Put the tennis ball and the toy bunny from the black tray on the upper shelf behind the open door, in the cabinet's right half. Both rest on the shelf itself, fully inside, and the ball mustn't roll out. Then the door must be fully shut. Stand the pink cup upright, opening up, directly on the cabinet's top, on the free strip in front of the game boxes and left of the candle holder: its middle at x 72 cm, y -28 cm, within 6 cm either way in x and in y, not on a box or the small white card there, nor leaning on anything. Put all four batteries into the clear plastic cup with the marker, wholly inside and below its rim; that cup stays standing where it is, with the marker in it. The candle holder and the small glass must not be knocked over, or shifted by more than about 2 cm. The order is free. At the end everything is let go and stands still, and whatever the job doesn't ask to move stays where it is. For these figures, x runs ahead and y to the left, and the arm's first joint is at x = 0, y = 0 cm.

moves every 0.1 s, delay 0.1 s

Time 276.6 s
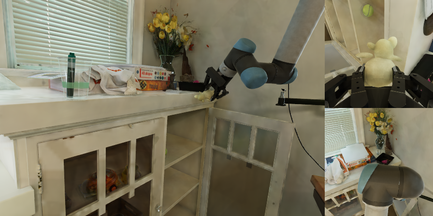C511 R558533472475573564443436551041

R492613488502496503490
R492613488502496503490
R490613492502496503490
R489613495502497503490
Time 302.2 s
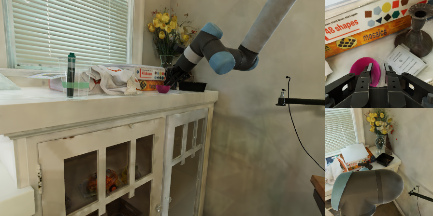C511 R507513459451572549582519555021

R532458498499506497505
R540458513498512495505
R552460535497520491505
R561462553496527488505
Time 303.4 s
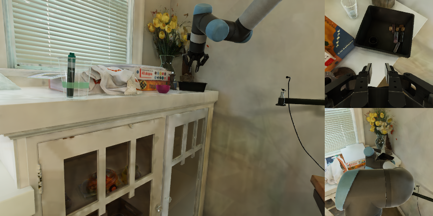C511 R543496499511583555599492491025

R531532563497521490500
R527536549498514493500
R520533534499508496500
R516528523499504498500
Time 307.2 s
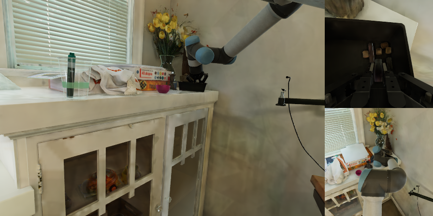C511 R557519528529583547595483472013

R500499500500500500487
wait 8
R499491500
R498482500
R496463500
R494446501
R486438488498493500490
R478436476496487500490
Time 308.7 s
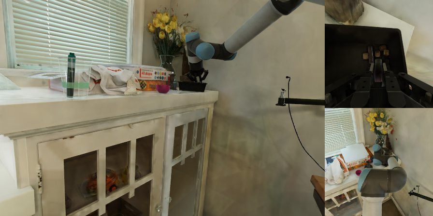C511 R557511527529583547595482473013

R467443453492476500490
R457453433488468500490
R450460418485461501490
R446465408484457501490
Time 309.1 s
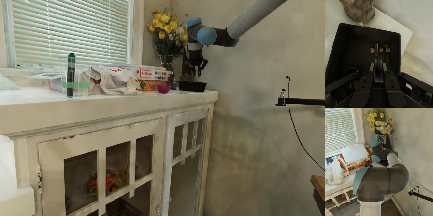C511 R549497516520587545598481494013

R444468404483455500490
R443470401483454500490
R441473401483455499490
R440475400484456498490
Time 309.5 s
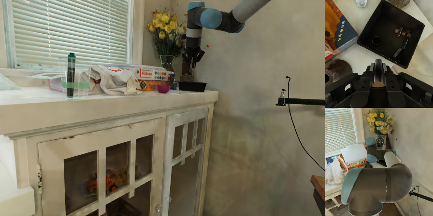C511 R536490494504593536593483532013

R438478401485458496490
R436481402486460495490
R434484403488462494490
R432487404490464492490
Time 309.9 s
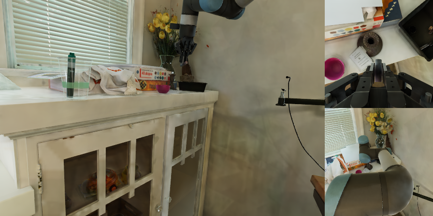C511 R521485470496597524576487564013

R431490405491466491490
R430492406492467491490
R429492407493468490490
R428492408493468490490
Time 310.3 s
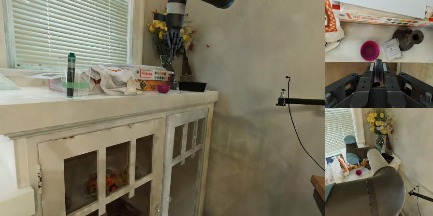C511 R504483448498599516554488583013

R428492408493468490490
R428493408493468490490
R429495408493468490490
R429496408493468489490
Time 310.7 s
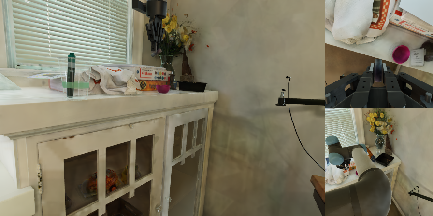C511 R489481429502599511532489594013

R429496408493468489490
R429497408493468489490
R429498409493469490490
R430499410494470490490
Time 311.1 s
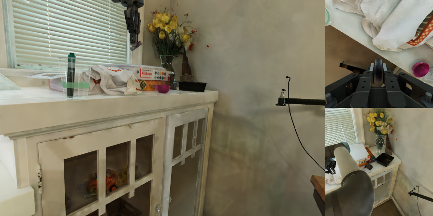C511 R472479407508599506506494600013

R434505416495476492490
R439511422496481493490
R448516434497487495490
R456519444498492497490
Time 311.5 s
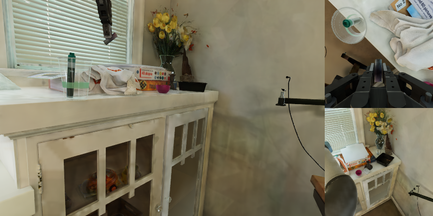C511 R454479385514599504483499598013

R467518458499496498490
R475516468
R484513479
R490510487
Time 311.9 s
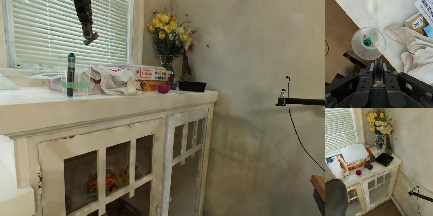C511 R447482375516599503479500598013

R494508493
R496506496
R497505498
R498504498
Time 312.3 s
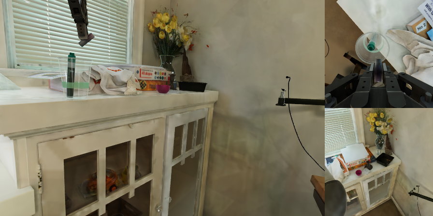C511 R446483374516599503479500598013

R499503499
R499502500
hold
hold
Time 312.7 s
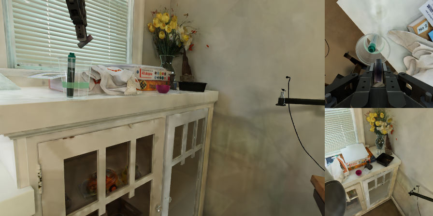C511 R445484374516599503479500598013

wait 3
R501504498502503503490
R502510497504507505490
R502520496505509506490
R502527495505510507490
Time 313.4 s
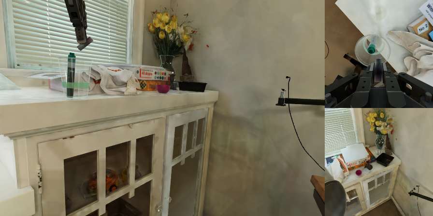C511 R445486373514599504482498598013

R500530496504507505490
R498531496503505504490
R493528496502503503490
R489524496
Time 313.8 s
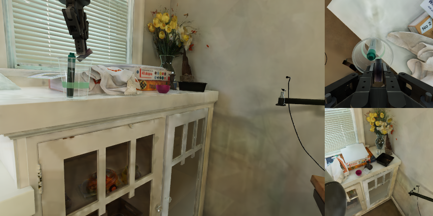C511 R445494372511599506488495599013

R488521496
R488519496
R490514497
R493509498
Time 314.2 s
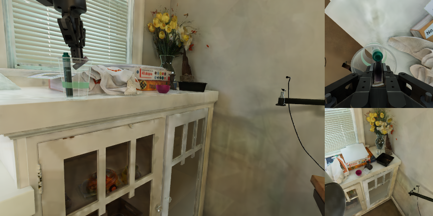C511 R442499371510599507489494599013

R496505499500500500514
R497502499500500500508
R498501499500500500508
R499501499500500500508
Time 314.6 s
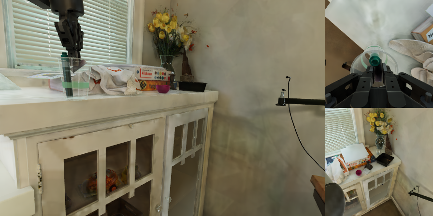C511 R441500371510599507489494599015

R500501499500500500506
hold
hold
hold
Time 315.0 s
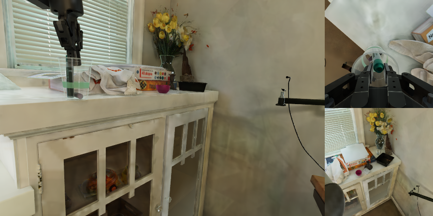C511 R441500371510599507489494599021

hold
hold
hold
hold
hold
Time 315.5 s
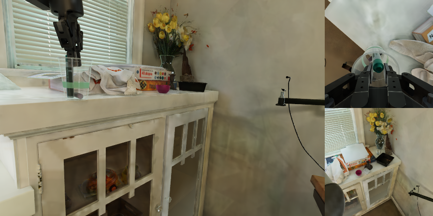C511 R441500371510599507489494599021

R500498501
R499498501
R499498501
R499498501
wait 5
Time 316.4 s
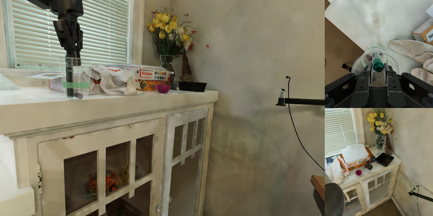C511 R441500371510599507489494599021

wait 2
R500492499
R500483499
R500465499
R499448500
R508445512500504501500
R518448523501507502500
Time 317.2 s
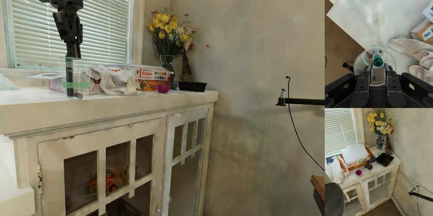C511 R441492371510599507489495599021

R535462544501513503500
R548474560501518504500
R560485573501522504500
R567492582501525505500
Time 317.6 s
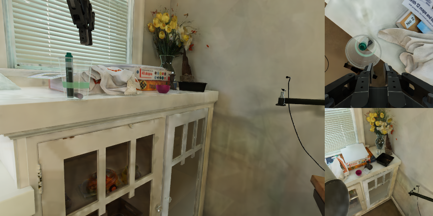C511 R450484382509599506501494600021

R571496586501526505500
R573498588502527505500
R574498589502527505500
R574499589502527505500
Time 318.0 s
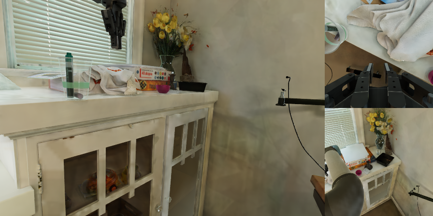C511 R466484403507600505522493597021

R574499589502527506500
R574499590502527506500
R574499590502527506500
R574499590501527506500
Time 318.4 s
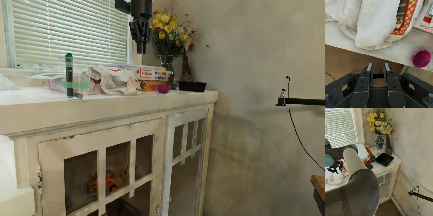C511 R482485422504600505541493591021

R574499590501527505500
R574499590501527505500
R574499590502528505500
R574500590502528505500
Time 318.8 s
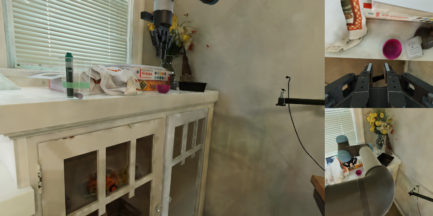C511 R502485447501600506563495578021

R573502590503530505500
R573505591503532505500
R571509592504535505500
R570513593505537505500
